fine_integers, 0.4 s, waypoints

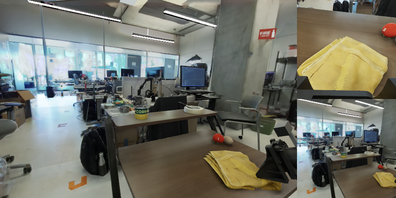R 558 -43 31, 82 23 -53, 26 -96 -1, 44. Camera 361 471 342, 90 -40 -18, -40 -92 3
55752,-4331,3116,-26069,-3398,-14450,4434

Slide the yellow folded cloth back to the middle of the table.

54317,-10874,1588,-26819,-3107,-13565,4373
